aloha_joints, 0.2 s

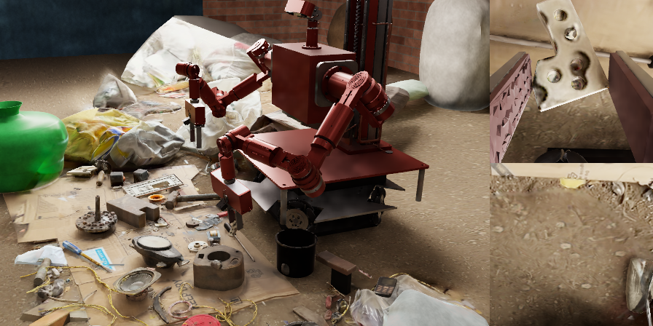R joints 139 -58 -101 -102 51 140 26, 316 -405 212, 1 3 -100, 0 -100 -3, 94. L joints -135 -70 163 -96 -63 85 -82, 354 208 127, -18 -20 -96, 26 -95 15, 38. Camera 866 1674 898, -33 -88 -34, -94 35 0
[-2.359, -1.223, 2.846, -1.668, -1.097, 1.489, -1.437, 0.41, 2.423, -1.020, -1.755, -1.785, 0.889, 2.445, 0.452, 1.00]

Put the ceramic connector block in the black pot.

[-2.407, -1.073, 2.845, -1.845, -1.279, 1.629, -1.574, 0.00, 2.423, -1.020, -1.755, -1.785, 0.889, 2.445, 0.452, 1.00]
